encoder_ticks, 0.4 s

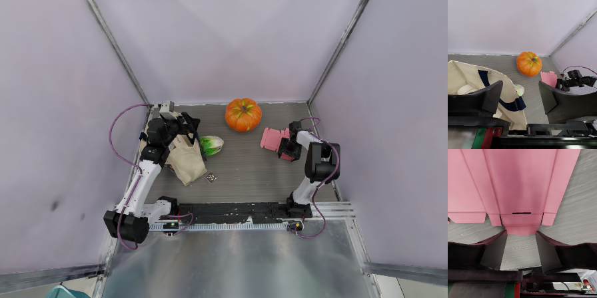R joints -5 101 61 -40 3 15, 303 -334 15, 17 -7 -98, -36 -93 1, 67. L joints -11 59 57 -5 12 -20, 347 184 326, 91 -40 -13, -33 -87 37, 88. Camera -170 16 951, 50 2 -87, -1 -100 -3
1989,3193,2737,1593,2087,2223,67,1917,2722,2692,1994,2182,1819,88

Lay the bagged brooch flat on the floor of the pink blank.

2093,3074,2627,1591,2079,2207,56,1917,2722,2692,1994,2182,1819,88
